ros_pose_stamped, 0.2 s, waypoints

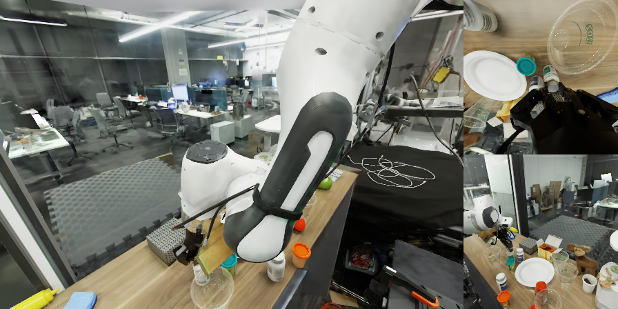R 588 196 93, 25 -2 -97, 7 100 0, 27. Camera 267 383 541, 64 -66 -40, -73 -68 -5
pose: {position: {x: 0.5880, y: 0.1963, z: 0.0931}, orientation: {x: 0.035, y: 0.991, z: -0.004, w: 0.128}}
gripper: {position: 0.0268}

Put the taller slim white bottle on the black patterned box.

pose: {position: {x: 0.5864, y: 0.1978, z: 0.1028}, orientation: {x: 0.035, y: 0.991, z: -0.004, w: 0.128}}
gripper: {position: 0.0000}
